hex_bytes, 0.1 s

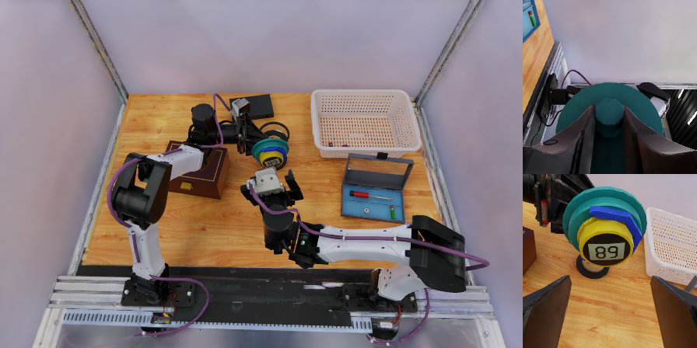R 22 723 416, -7 1 100, 96 -27 7, 76. L 11 735 527, 100 0 2, 0 -100 2, 24. Camera 976, -1 86 50, 100 2 0

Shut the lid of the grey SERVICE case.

7E28858127F87C580D19A828805809810804899FFF
